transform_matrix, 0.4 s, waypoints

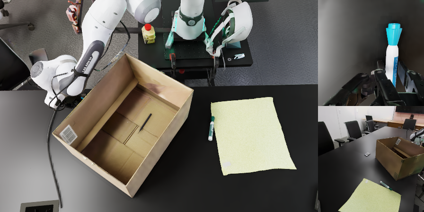R 413 -550 18, -1 25 -97, -24 94 25, 26. Camera 1000 -174 1149, -46 0 -89, 2 100 -1
matrix: -0.971 -0.238 -0.012 0.413 -0.233 0.940 0.250 -0.550 -0.048 0.245 -0.968 0.018; gripper: 0.026

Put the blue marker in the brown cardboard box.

matrix: -0.971 -0.238 -0.014 0.412 -0.234 0.940 0.247 -0.548 -0.046 0.243 -0.969 0.017; gripper: 0.000
